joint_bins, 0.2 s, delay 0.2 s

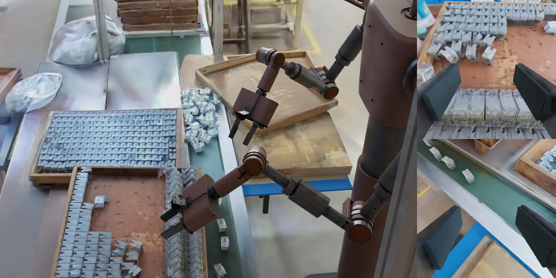R joints 117 -89 -105 -101 27 88 -17, 474 -100 132, 48 47 -74, 67 -74 -4, 56. L joints -117 -88 112 -94 7 72 -23, 724 353 189, 77 0 -64, 1 -100 0, 57. Camera 705 1507 1312, -6 -80 -59, -100 8 0

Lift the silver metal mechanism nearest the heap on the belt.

138 122 115 157 136 103 116 183 127 130 131 128 127 128 125 185
